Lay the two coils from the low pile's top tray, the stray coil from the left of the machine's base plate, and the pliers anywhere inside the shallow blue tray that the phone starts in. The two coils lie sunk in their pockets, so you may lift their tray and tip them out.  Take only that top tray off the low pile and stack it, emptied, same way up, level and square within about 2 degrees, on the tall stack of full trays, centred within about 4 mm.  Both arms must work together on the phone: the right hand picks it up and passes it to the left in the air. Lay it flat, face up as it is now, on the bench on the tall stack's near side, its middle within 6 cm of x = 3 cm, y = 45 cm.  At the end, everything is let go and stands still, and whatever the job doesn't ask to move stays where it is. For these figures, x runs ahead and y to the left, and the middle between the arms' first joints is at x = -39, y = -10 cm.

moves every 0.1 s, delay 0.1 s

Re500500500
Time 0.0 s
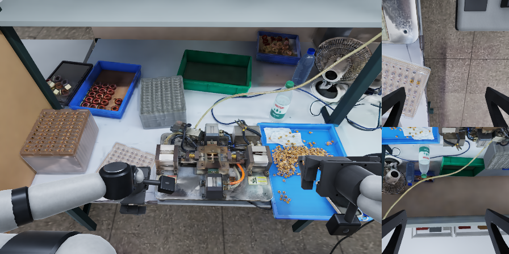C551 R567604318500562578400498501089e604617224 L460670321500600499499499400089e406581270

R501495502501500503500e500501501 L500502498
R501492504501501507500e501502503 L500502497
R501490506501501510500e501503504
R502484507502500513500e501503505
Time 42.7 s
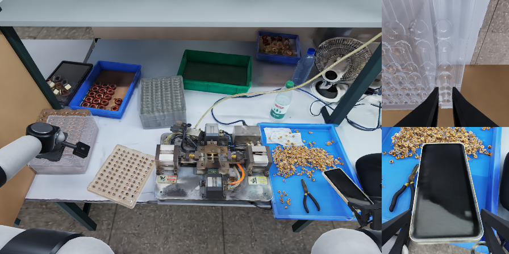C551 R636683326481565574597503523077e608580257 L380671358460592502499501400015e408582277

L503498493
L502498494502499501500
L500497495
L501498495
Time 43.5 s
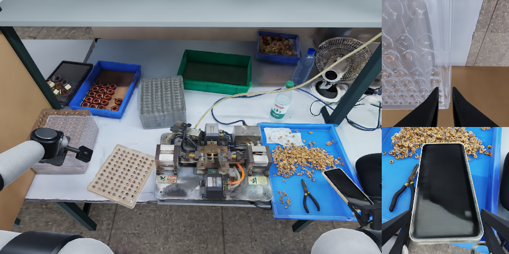C551 R636683326481565574597503523077e608580257 L383671354459591503499502400015e407580274

L497498499
L497498499
L498498499
L498498499
L498498499
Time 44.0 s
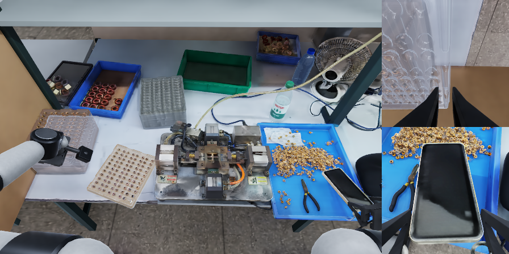C551 R636683326481565574597503523077e608580257 L383671354459591503499503400015e407580274

hold
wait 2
L499502500500499501500
L499505500500499502500
L499507501
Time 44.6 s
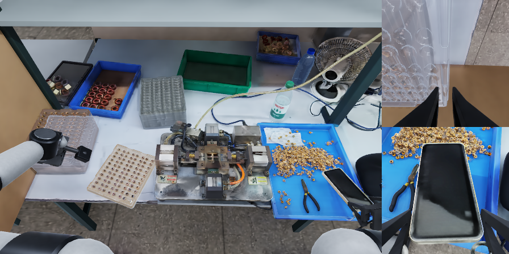C551 R636683326481565574597503523077e608580257 L382670353458591503501503400015e407580273

L502509501
L500507502
L499506501
L499506500
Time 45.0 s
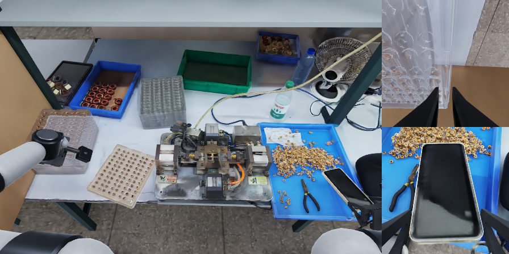C551 R636683326481565574597503523077e608580257 L382672354458591503501504400015e407580274

L501506501
L501507501
L500506501
L500504501
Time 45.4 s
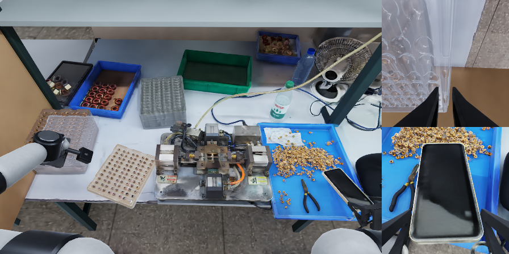C551 R636683326481565574597503523077e608580257 L383673354458591503501504400015e407581274

L499503501
L499502501
L500502501
L500502501
L500502501
